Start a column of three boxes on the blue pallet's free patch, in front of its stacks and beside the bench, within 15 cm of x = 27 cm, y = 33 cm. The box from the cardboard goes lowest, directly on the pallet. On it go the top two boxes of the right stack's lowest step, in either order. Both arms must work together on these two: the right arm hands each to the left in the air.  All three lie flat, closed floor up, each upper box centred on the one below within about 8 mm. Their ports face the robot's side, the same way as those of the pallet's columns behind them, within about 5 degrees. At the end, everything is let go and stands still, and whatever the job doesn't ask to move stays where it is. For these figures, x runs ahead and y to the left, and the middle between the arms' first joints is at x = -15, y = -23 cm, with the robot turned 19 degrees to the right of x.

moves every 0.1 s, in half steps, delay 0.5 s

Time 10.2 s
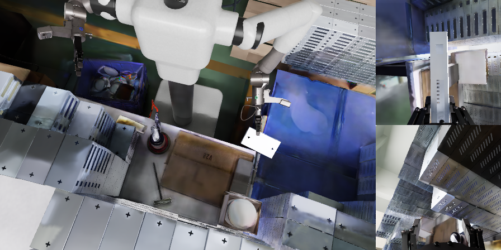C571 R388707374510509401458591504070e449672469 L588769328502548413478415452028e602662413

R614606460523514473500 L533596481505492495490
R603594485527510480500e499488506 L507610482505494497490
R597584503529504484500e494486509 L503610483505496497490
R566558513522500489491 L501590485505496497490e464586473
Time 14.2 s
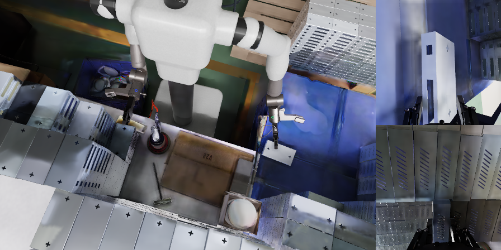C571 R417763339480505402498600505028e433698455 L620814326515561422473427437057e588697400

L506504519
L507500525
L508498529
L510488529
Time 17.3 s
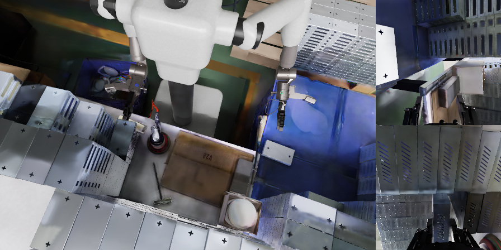C571 R423751342485504401497600505028e430690461 L604765335493541409479410461057e594662423

R619480455495452497490e484544462 L368462492484508513500
R619480455495452497490e493548456 L368462492484508513500
R617480452495454497490 L368462492482508514500
R617480452493456497490 L368462494484508513500
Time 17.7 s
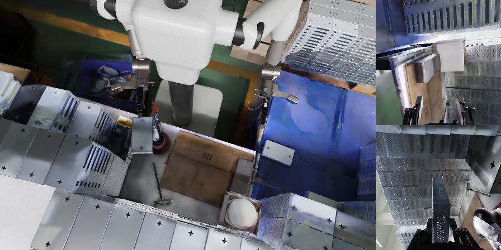C571 R447745339513505401498600505028e425688463 L578757335484530406484405472057e588662429

R604482458493460497490 L368462494484508513500e454532515
R592484463495464497490 L368462492484508513500e451538512
R563486471496474499490 L382464491486506511500
R539488480496484499490 L394468493486506511500
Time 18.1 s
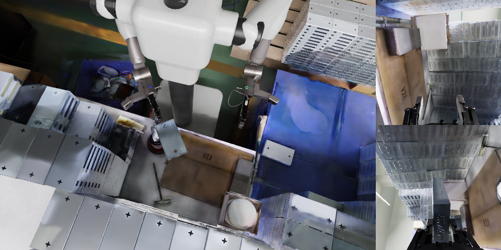C571 R472742331547503412499600503028e421696454 L551750334476518405490402484057e581665433

R518496490500494500490e514510487 L427478494491504508500
R510496498e514502499 L454486495495504505500
R502494500 L479494498
R502496502 L491498498
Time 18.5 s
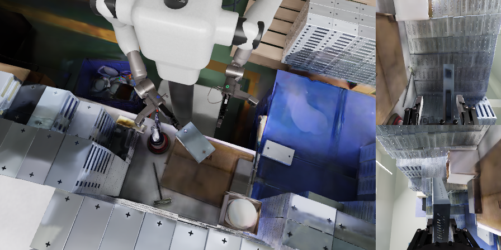C571 R490740324568501426500600500028e420705443 L525743333469506405496400495057e573671435

hold
L496498499
L496498501
hold
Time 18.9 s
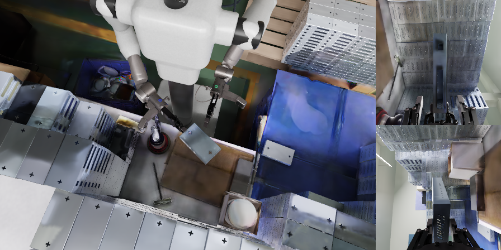C571 R493740323570501428499600500028e420707440 L515740332466501406500400499057e570675435

hold
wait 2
L499500484498500498489
L499498467497500496489
L497498458497500496488
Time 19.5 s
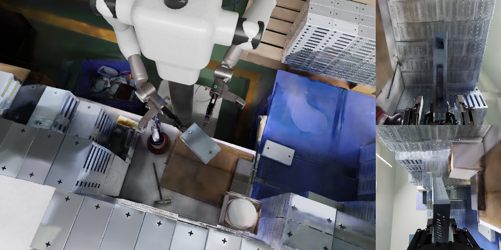C571 R493739323570501428500600501028e421707440 L515739332466500406500400500057e570676435

L495496454496500499494
L492496459
L488496464e508524480
L491498475e511518483
L492496483
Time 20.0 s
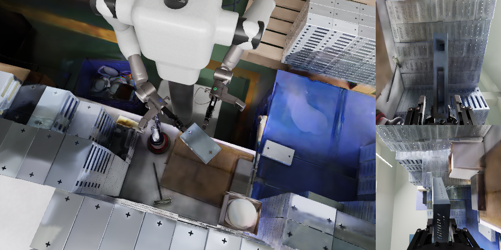C571 R493739323570501428500600500028e421707440 L514740327466500406499400500046e569679434

L498500492500500500460
L500500498500500500460
L500500500500500500471
L500500500502500500473
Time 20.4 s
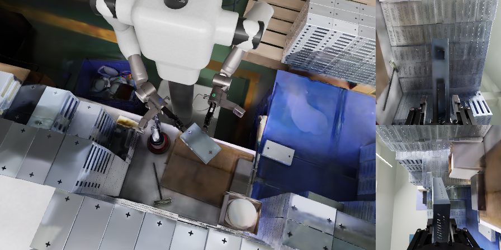C571 R493739323570501428500600500028e421707440 L512739320466499406498400502043e569683431

L500500500502500500473
L502500500500500500473
hold
hold
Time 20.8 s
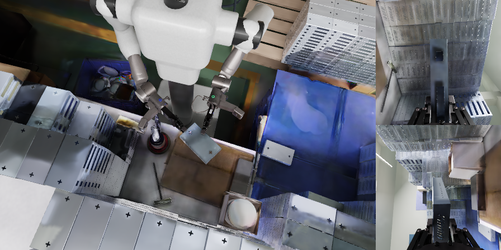C571 R493739323570501428500600500028e421707440 L512739319466498406498400502028e570684430

hold
hold
R500500500500500500522
R500500500500500500522
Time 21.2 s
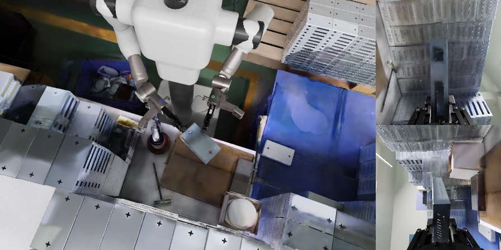C571 R493739323570501428499600500028e421707440 L512739319466499406498400502028e570684430

R500502500500500500519
hold
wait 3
R496502503500500500506
R493500506500500500506
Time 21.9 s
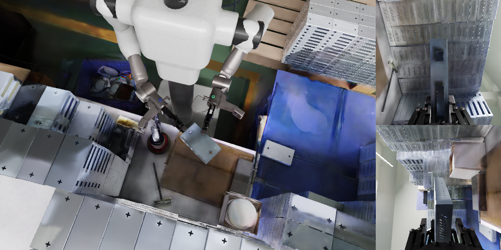C571 R493739323570500428500600500049e421707440 L512739319466499406498400502028e570684430

R481502516500500500512
R469502527500502500510
R434512536511514504506 L515504501502498498490
R404520542520526506500 L531508502504498497490
R393526544524534509500 L566518505507496496490
R392528540529536510500e522430577 L593524507511492494490
